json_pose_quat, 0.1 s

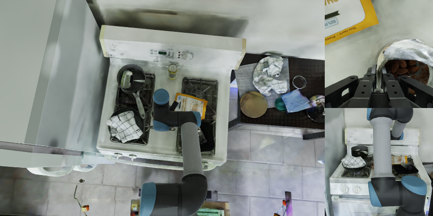R 641 198 225, 1 0 -100, -90 43 -1, 6. Camera 351 165 1597, 21 2 -98, 10 -99 0
{"arm": {"position": [0.641, 0.198, 0.225], "rotation": [0.003, -0.536, 0.844, -0.002], "gripper": 0.006}}

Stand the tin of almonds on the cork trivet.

{"arm": {"gripper": 0.000}}
